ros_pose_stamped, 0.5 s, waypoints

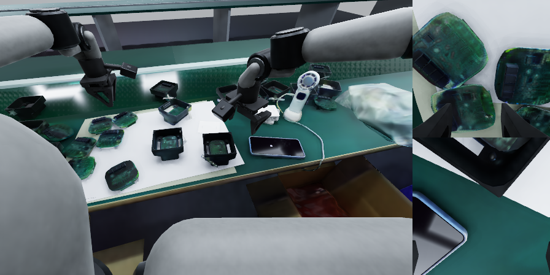R 453 -45 78, -1 -1 -100, 76 64 -1, 89. L 523 373 119, 0 0 -100, -98 -18 0, 34. Base. Camera 63 62 418, 70 1 -72, 0 -100 -1
right_pose: {position: {x: 0.4531, y: -0.0455, z: 0.0781}, orientation: {x: -0.422, y: -0.907, z: 0.005, w: 0.005}}
right_gripper: {position: 0.0893}
left_pose: {position: {x: 0.5228, y: 0.3730, z: 0.1187}, orientation: {x: 0.770, y: -0.638, z: -0.001, w: 0.001}}
left_gripper: {position: 0.0336}
base: {forward: 0.0000, left: 0.0000, turn_left: 0.000}

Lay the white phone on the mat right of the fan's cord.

right_pose: {position: {x: 0.4311, y: -0.1167, z: 0.0777}, orientation: {x: -0.655, y: -0.756, z: 0.005, w: 0.006}}
right_gripper: {position: 0.0900}
left_gripper: {position: 0.0343}
base: {forward: -0.0002, left: 0.0002, turn_left: 0.000}
